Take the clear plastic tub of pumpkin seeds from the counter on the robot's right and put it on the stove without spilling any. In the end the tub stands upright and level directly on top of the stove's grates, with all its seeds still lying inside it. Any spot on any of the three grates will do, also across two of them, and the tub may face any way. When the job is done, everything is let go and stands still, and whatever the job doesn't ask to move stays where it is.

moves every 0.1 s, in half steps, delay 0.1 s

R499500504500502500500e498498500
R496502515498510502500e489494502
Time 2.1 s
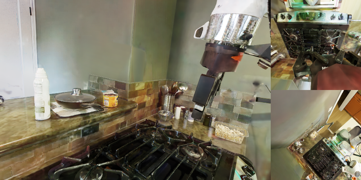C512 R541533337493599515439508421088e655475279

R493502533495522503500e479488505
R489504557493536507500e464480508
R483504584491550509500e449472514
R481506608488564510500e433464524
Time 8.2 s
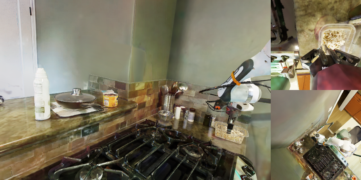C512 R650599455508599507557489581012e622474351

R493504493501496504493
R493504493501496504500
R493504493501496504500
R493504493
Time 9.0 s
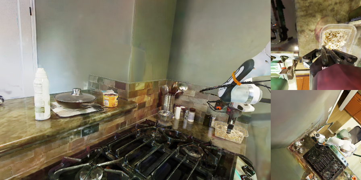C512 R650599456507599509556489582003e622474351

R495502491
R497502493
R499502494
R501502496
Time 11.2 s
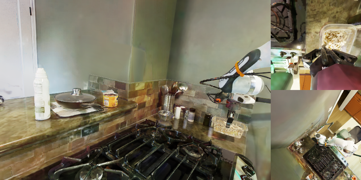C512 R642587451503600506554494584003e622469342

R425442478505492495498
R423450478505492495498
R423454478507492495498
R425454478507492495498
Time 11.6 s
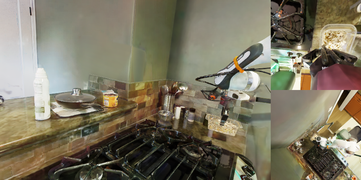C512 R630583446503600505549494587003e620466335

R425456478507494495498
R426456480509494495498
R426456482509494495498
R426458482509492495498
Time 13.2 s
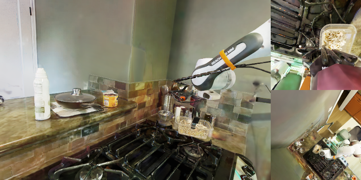C512 R578582424502600504530495595003e615463321

R416464493511500498498
R418466493511502498498
R425466498511502498498
R441466505511504498498
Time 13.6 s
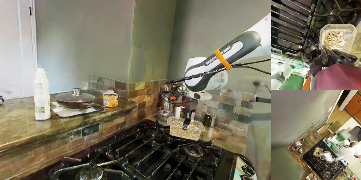C512 R566582419503600505528495596003e614463321

R451474513510504500498
R461480518510504500498
R466484523510502500498
R468488525510502500498
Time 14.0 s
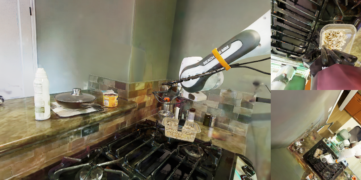C512 R560582416503600505529495596003e613463320

R471488528510502500498
R475492530510502500498
R477498533510502500498
R479502533510502502498
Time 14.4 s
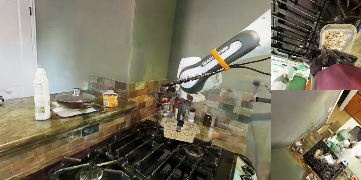C512 R558583415504600505529494596003e612463320

R481504533510502502498
R481504533510502502498
R483504532508502501498
R483504530508502501498
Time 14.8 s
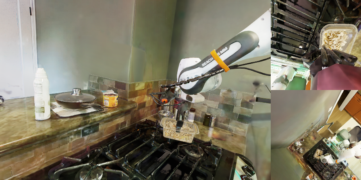C512 R558584415503600506529494595003e612463321

R483504530508502501498
R483504530508502501498
R483504530508502501498
R483504530508502499498
R483504530508502499498
R486502526
R488500522
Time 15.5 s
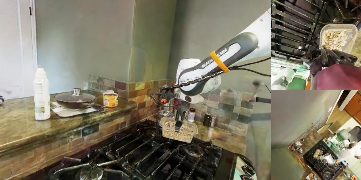C512 R557584416504600508530492595003e612463321

R491500521
R491500521
R491500521
R491500521
R491500519
R491500519
R491500519
R491500517
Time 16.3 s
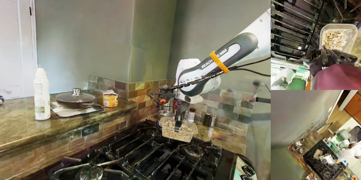C512 R556584417504600509530491595003e611463322

R494500513
R497500508
hold
hold
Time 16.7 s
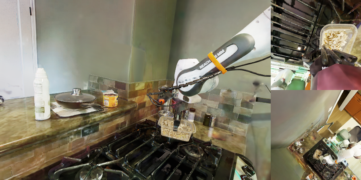C512 R555584419504599509530490595003e611464323

hold
hold
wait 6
R502500498500500500520
R502498498500500500520
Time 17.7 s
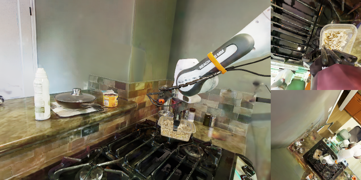C512 R555584419504599509530490595003e610464323

R503492496500500500535
R500482498500500502525
R501450496502500502522
R499420494502500502512
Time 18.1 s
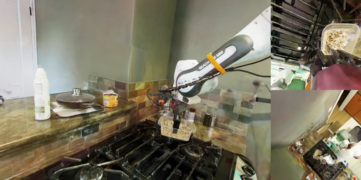C512 R555585419504600509530490595038e610464324

R499392492
R500372486
R501394482
R501424482
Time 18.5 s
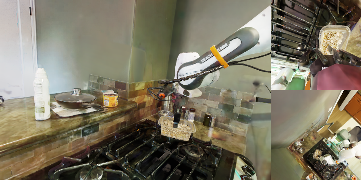C512 R555576420504599511530488595047e612463320

R501454482
R501472482494500501500
R501476484494500501500
R498476486494500501500
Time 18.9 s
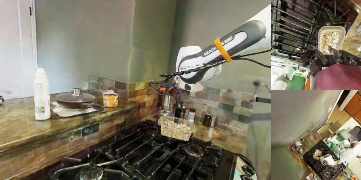C512 R555571419504599512530488595047e614462317

R498474488
R499478492
R501486494
R500494498
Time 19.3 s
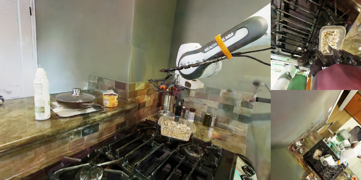C512 R555568417504599509531490594047e614462316

hold
R502504500
R502506502
R502506502
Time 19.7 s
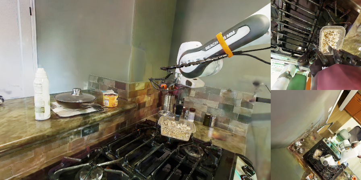C512 R555568417503600509530490595047e614462315

R502506502
R502506502
R502506502
R502506502
R502504502
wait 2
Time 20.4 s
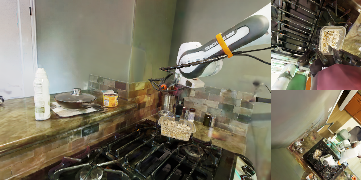C512 R555568417504600509530490595047e614462315

hold
hold
hold
hold
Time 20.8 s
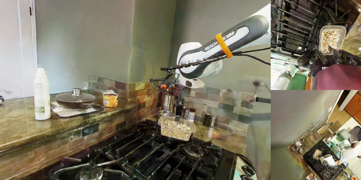C512 R555568417504600509530491595047e614462316

hold
hold
hold
hold
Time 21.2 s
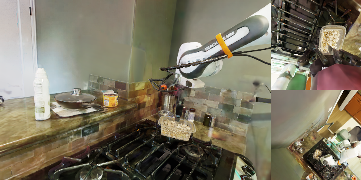C512 R555568417504600509530491595047e614462316

hold
hold
hold
hold
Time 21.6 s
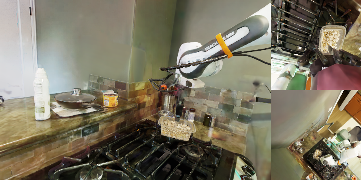C512 R555568417504600509530491595047e614462316

done
